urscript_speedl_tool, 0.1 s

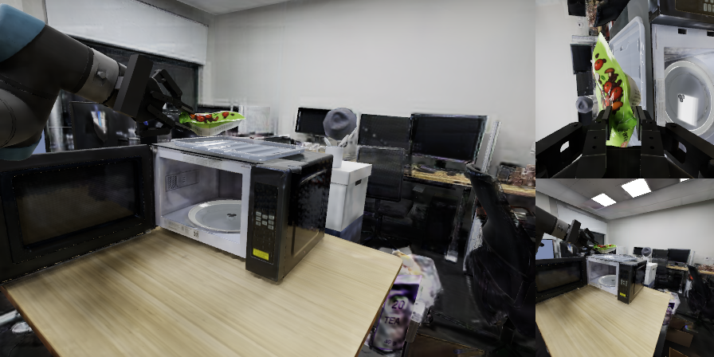R -173 36 612, 60 36 72, -23 93 -27, 25. Camera 375, 2 24 97, 100 -6 0

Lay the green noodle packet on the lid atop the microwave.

speedl(in_tool([-0.010, -0.010, 0.067, 0.00, 0.00, 0.00]), a=5)
rq_move(255)
